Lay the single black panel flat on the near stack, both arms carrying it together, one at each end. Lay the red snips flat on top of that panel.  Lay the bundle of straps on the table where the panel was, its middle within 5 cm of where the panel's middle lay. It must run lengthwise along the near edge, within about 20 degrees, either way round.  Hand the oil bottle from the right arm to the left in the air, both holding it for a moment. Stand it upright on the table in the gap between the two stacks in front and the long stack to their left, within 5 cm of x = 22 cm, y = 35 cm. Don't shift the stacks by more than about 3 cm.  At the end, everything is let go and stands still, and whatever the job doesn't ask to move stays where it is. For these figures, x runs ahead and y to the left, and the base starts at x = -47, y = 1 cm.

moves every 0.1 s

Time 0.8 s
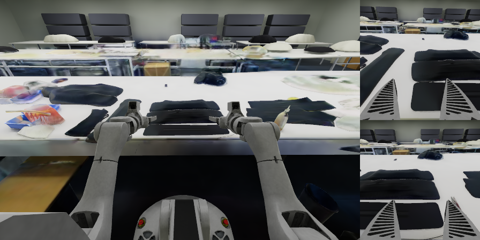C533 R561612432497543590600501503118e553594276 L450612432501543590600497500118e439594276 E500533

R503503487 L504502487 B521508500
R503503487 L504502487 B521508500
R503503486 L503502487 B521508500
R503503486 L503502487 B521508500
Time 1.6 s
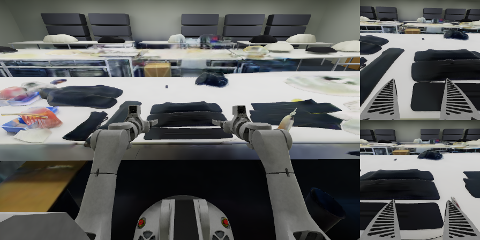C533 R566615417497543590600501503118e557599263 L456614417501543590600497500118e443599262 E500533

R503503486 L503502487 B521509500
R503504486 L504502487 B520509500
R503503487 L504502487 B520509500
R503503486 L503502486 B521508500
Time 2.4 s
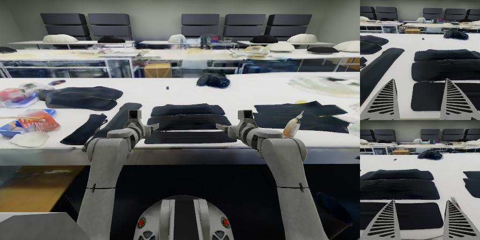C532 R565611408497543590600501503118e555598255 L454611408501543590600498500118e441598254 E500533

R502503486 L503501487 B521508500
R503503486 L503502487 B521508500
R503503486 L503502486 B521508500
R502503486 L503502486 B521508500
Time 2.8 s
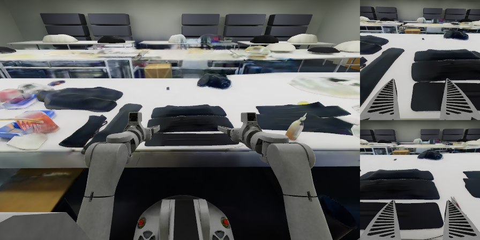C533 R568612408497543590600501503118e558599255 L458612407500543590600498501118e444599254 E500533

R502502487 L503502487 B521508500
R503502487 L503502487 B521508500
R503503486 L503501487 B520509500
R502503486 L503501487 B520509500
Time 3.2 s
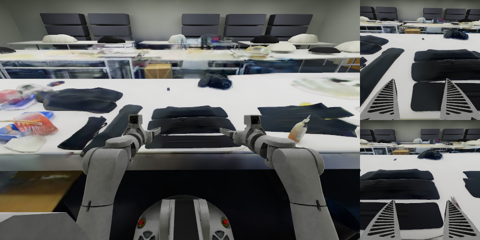C533 R571615403498543590600501502118e559602250 L461615403502543590600498499118e445603250 E500533

R502502486 L503502487 B520509500
R503502487 L503502486 B521508500
R503503487 L503501486 B521508500
R502503486 L502501487 B521508500
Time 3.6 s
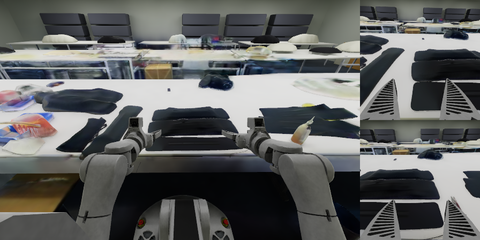C533 R570614398497544590600501502118e557601246 L459614398501544590600498500118e443601246 E500533

R502502486 L502501487 B521508500
R502501487 L503500487 B521508500
R502501487 L503500488 B521508500
R502501487 L503500488 B521508500
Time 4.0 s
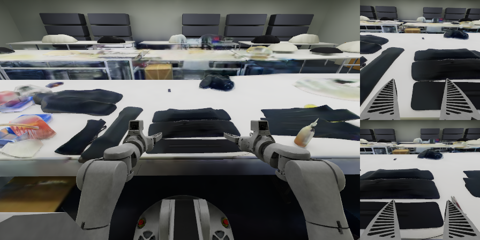C532 R571614392497544590600501503118e557600240 L460613392501544590600498500118e443600240 E500533

R502501487 L502500487 B521508500
R502501487 L502499487 B521508500
R502501487 L503499488 B521508500
R502501487 L503499488 B521508500
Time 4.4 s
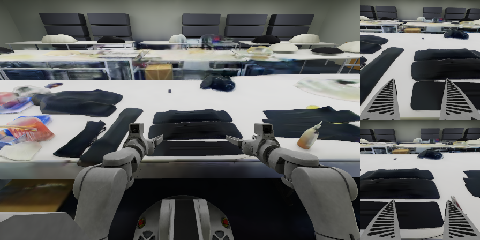C532 R573610389498544590600501502118e557597237 L463610390502544590600498499118e443597237 E500533

R502501487 L502499488 B521508500
R502500487 L502500488 B521509500
R502500487 L502500488 B521509500
R502501488 L502499487 B521509500
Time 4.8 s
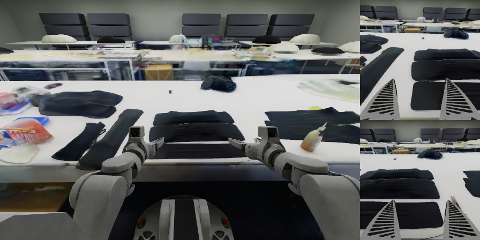C533 R575614385496544590600500505118e562599232 L465613383500544590600497502118e448599230 E500533

R502501488 L502499487 B521508500
R502500487 L502500488 B520508500
R502500487 L502500488 B520508500
R502501487 L502499488 B520508500
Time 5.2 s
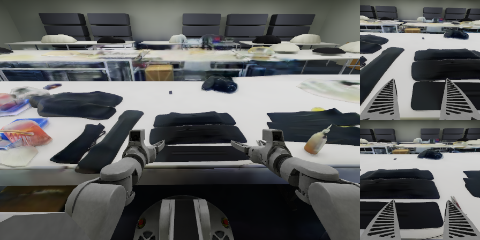C532 R575618378497544590600500504118e559602225 L464617377500544590600497501118e445602224 E500533

R501501487 L502499487 B521508500
R501501487 L502499487 B521508500
R502500487 L502499488 B521508500
R502500487 L502499488 B521508500
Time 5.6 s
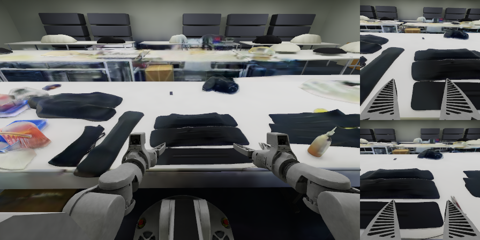C533 R578612371497544590600500503118e559595218 L467611371501544590600497500118e445595218 E500533

R502500487 L503499488 B521508500
R502501487 L503500487 B521508500
R502501487 L502500487 B521508500
R502501487 L502499487 B521508500
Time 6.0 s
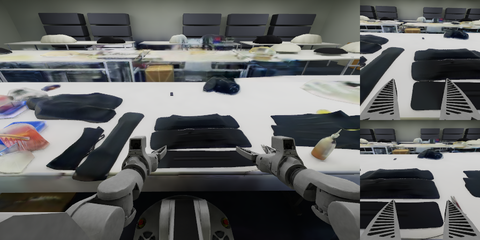C533 R578615371496544590600501504118e559596217 L468614369500544590600497501118e445596216 E500533

R501500487 L502499488 B521509500
R500500492 L501499493 B516507500
R499500497 L499499497 B511506500
L499499499 B507504500
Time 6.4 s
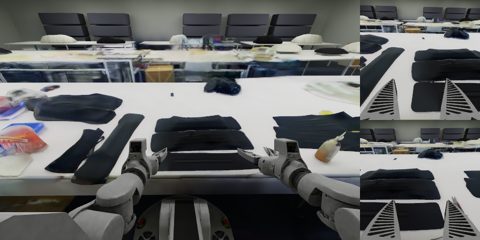C532 R579613367498544590600501502118e557593213 L469613367502544590600497499118e443593214 E500533

hold
hold
hold
hold
R506506501499500500460 L498505501499500500460
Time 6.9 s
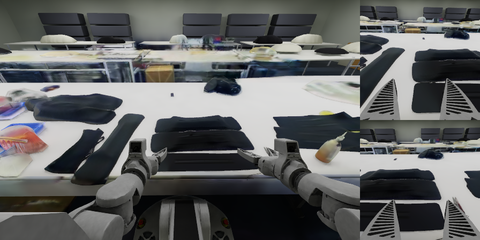C533 R582613366496544590600501504108e562593213 L471613364500544590600498501108e448593211 E500533

R512512503499500500460 L497511502499500500460
R523523508498500500460 L495525505497500501460
R532531512497501499476 L494533507496499501475
R532530512497501499487 L494532507497499500485
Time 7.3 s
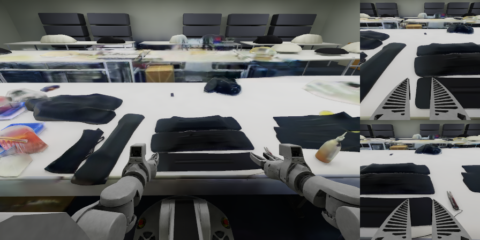C533 R592624368497548588600500503051e566595216 L468623366498547588600500503051e447593212 E500533

R528526512497500500500 L494529507497500500500
R520519509 L497521505
R514512508499500499500 L499514504499500500500
R507505505 L500507502
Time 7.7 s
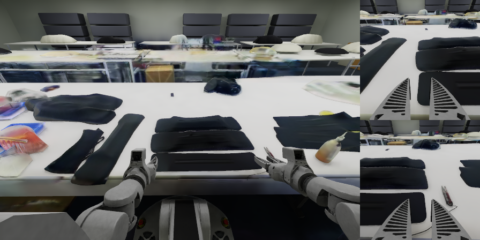C533 R599631371497550587600500503050e570596220 L466630367497550587600500503049e447594213 E500533

R503500503 L500503501
R502500502
R502500502
R502500501
R502499501
R501500501
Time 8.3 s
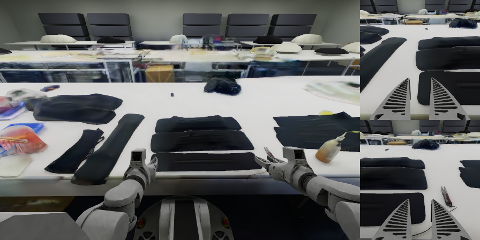C533 R599631371497550587600500503050e570596221 L466631368497550587600500503049e447594214 E500533

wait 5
R500505508 L500504508
R501509516 L500508515
R503514521 L501515520
R503519524 L501520522499500500500
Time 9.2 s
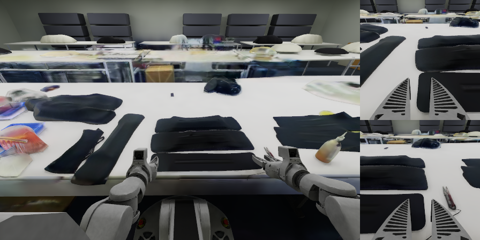C533 R600636377497550586600500503050e571597226 L466636373497550586600500503049e447596218 E500533

R502518515 L501518514
R502514506 L501513506
R501508501 L500508501
R500503500 L500503500
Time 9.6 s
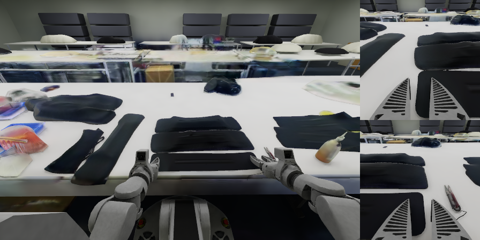C533 R600640380497550587600500504050e571598229 L466640376498550586600500503049e447597221 E500533

R500502499 L500502499
R500502499
R500502499
R500502499
hold
R500501499499501500460 L500501499500500500460
R500501499500501500460 L500501499500500500460
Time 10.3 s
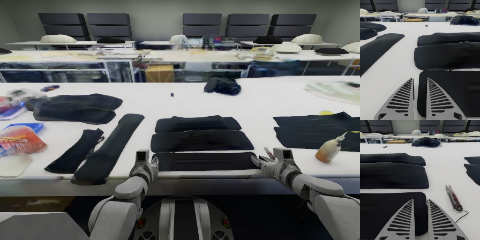C533 R600640381498550587600500503020e570598229 L466640376497550587600500503019e447597221 E500533

R503501499500501500470 L499502499500500500469
R499502499499499501492 L502502499500500500491
R498501499499499501493 L502500499500500500492
R498500499500500501493 L502500499500500500492
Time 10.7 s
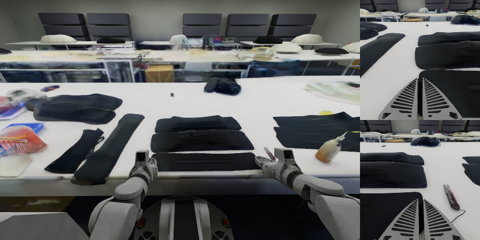C533 R601641380498550586600499503008e571598229 L466641376497550586600500503008e447597221 E500533

R498500500500500501493
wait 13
R499490501 L501490502
R499481503 L501481503
R498463507 L499463507
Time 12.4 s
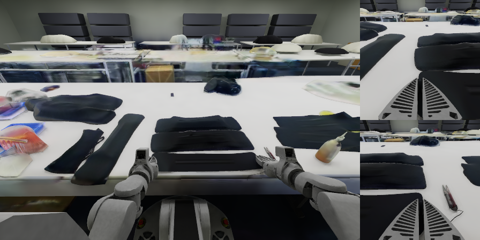C533 R601637380498552586600500502008e571598231 L467636376498551586600500503008e448597223 E500533

R498448510 L498451509
R499442514 L495444513
R500442516 L494443516
R500452532 L494454532
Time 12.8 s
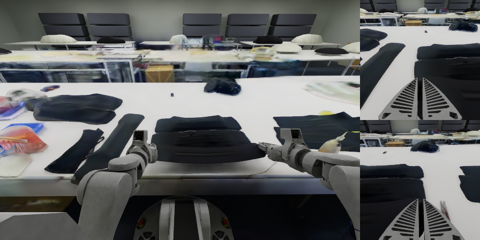C533 R600619385498552586600501502008e575599241 L467618381498551586600500502008e450599234 E500533

R499463547 L494464546
R500477557 L493479555
R502487560 L494489559
R504502554502500499493 L496505552
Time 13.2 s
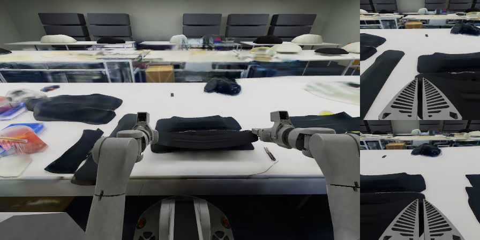C533 R599614406496552586600501503008e578597261 L466613401498551586600500503008e451599255 E500533

R504512547 L496514546
R505526527 L496528527
R504533511 L496535512
R502533503 L495536502
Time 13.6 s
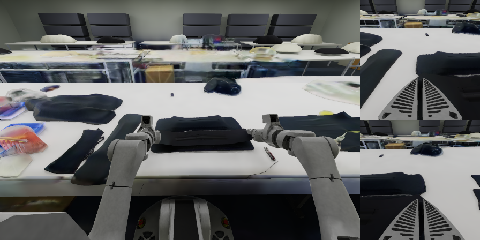C533 R599625416497550587600501504008e576597265 L466625410498550587600500503008e450598259 E500533

R502531499 L494532499
R502522499 L494523500
R501517499 L494517500e491500497
R501508500 L494508501e492500500
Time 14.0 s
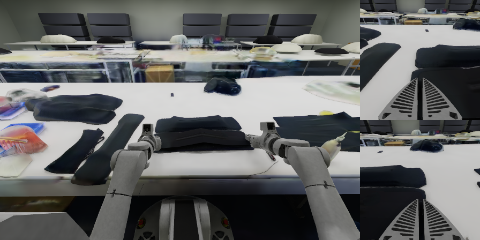C533 R599634415497550586600501503008e575597263 L466633410498550586600499502008e449599256 E500533

R502502500 L493502501
R502499501 L495499501
R502499501 L495499501
L495499501
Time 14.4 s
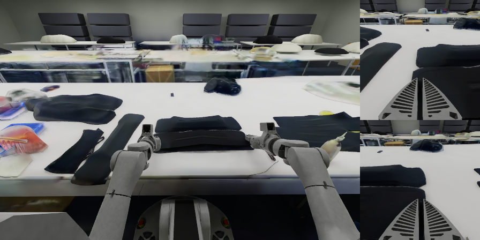C533 R600634415497550587600501503008e575597263 L465634410498550586600500503008e448599256 E500533

L496499501
L497500501
L497500501
L498500500
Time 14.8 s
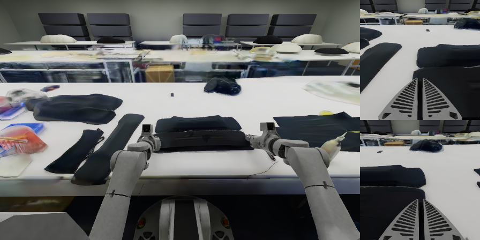C533 R600634416497550587600500503008e575597263 L465634410497550586600500503008e448599256 E500533

hold
hold
hold
R500500500500500500538 L499500500500499500540
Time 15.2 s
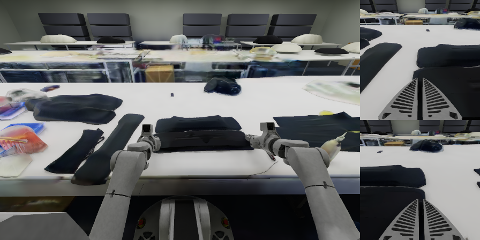C533 R600634416497550587600500503013e575597263 L465634410497550586600500503013e448599256 E500533

R500500500500500500538 L499500500500499500540
R500500500500500500526 L501500500500500499540
R500500500500500500505 L501500500500500500540
L502500500500500500540
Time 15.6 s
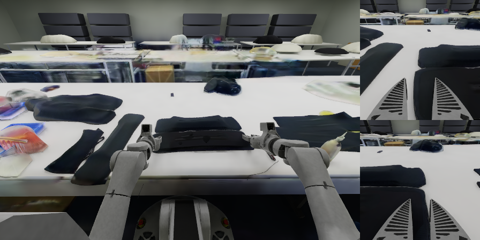C533 R600634416497550587600500503043e575597263 L464634410497550586600500504075e448599256 E500533

L502500500500500500534
L501500500500500500518
L501500500500500500507
hold
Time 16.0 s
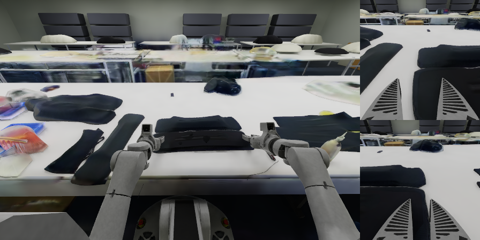C533 R600634416497550587600500503043e575597263 L464634410497550586600500504099e448599256 E500533

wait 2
R501492498 L498491499
R503484497 L496482499
R506474493 L488469498499500499500
R506468489 L481459498
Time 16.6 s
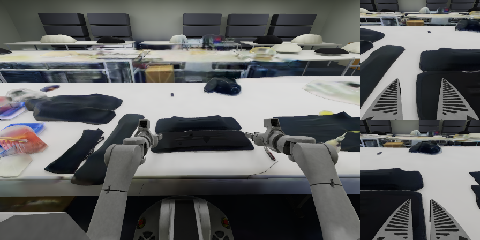C533 R602626413498550587600500503043e577597262 L461626409497551586600500504099e447598258 E500533

R511477479499500501500 L465468497495500499500
R516489469 L451482496491500499500
R517503463498500500500 L442491497490500500500
R516513461497500500500 L440496498490500500500
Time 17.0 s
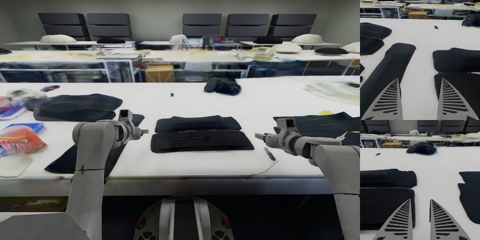C533 R611622402499551586600499501043e581598255 L443620407498561580600497504099e436594266 E500533

R516516460497500501500 L435500497488500500500
R517516460 L417503493484499502500e391434519
R515514464498500501500 L397502490481497504500e392417521
R513514466 L381498488480496505500e399404522
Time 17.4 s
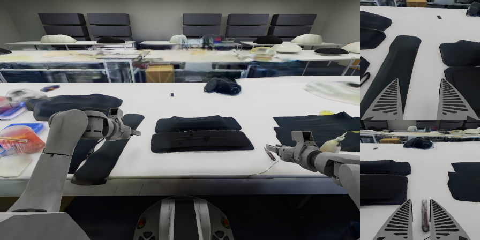C533 R620628386500554584600499500043e584598243 L431625405501571571600497501099e412580271 E500533

R508509475499500501500 L370494488479495507500e412394523
R504507482 L367489489480493509500e434392525
R499502492 L376482493484492510500e460402526
R497500498 L401479499488494509500
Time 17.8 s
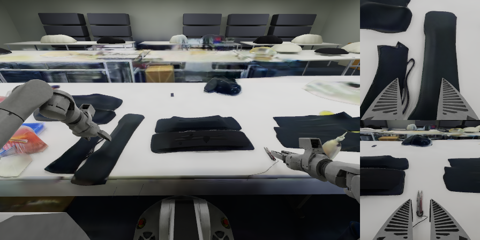C533 R622631380501555584600499500043e584597238 L390629399490588547600508505099e391547281 E500533

R496498501 L430481502491496506500
R496498501 L446481503493497504500
R498498501 L463483504495498503500
L476484506498498501500
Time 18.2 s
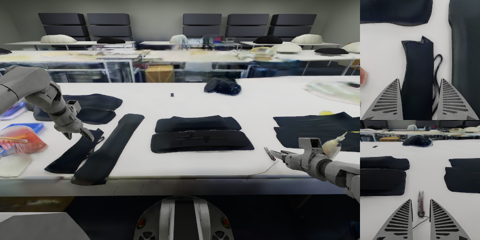C533 R622631380500554584600500500043e584597237 L370626397483592536599516506099e392531290 E500533

L490489505
L499493504e500490502
L501497502e500493501
L496493503
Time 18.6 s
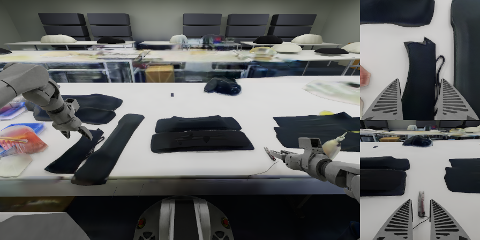C533 R622630380500554584600500500043e584597237 L369625398483592536599515507099e392527292 E500533

L498495502
L499497501
hold
hold
hold
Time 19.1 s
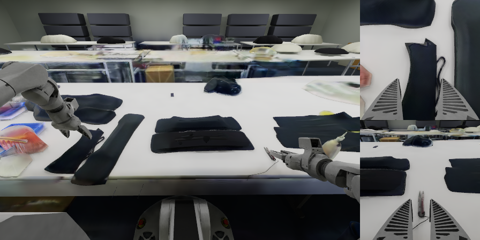C533 R621630380500554584600500500043e584597238 L368624398483592536599515507099e392527292 E500533

hold
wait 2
R500506507 L499507502
R500512513 L498514505
R502519519499501499500 L498522510
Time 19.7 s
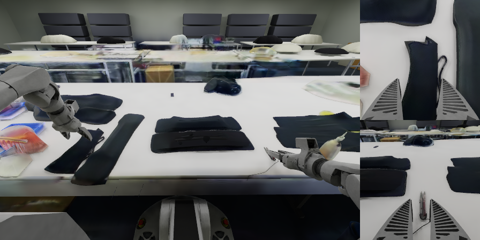C533 R620634384499554584600501501043e583598240 L367628399483592536599515507099e393528293 E500533

R504523523 L498527512
R504520518 L500524510
R504515511 L502518507
R503509504 L502515504e505499506
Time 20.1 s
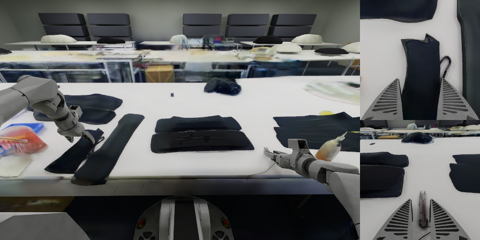C533 R621640390500555584600501500043e583598245 L368638401484592536599515507099e396530297 E500533

R503504501 L501515502e504499505
R503503500 L496503505
R502503500 L500503503
R502502500 L501504502
